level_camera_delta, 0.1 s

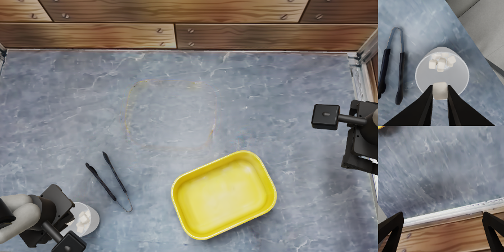R 315 570 157, 0 100 -1, 31 1 95, 89. L -283 632 12, 9 99 -9, -66 -1 -76, 16. Camera 777, -3 94 33, 100 3 0

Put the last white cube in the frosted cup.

R500500500 L501531496499500501496
